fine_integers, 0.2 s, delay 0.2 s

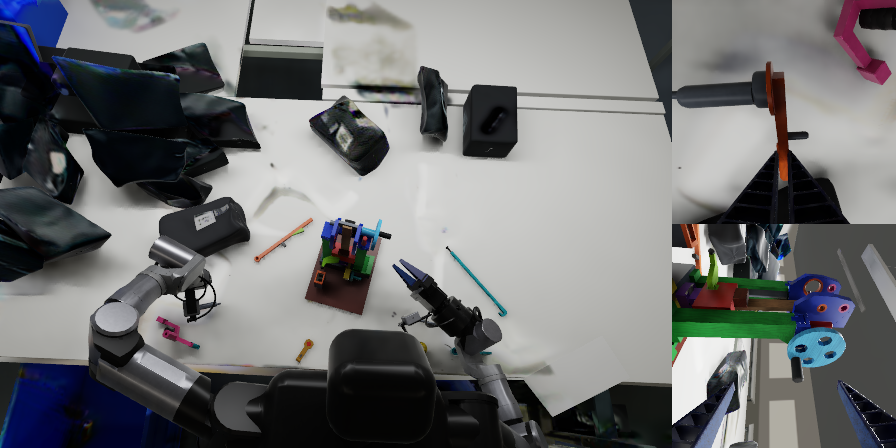R 388 -131 198, 60 79 13, -15 -5 99, 96. L 332 474 47, -9 18 -98, -26 95 19, 11. Camera 55 48 1298, 38 0 -93, 4 -100 2
38787,-13052,19826,4875,17102,18860,9642,33213,47432,4728,4154,-30349,-2908,1051

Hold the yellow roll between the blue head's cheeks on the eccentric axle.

34360,-15885,15995,8598,19195,20446,6074,32478,50791,6179,4344,-30102,-2875,0
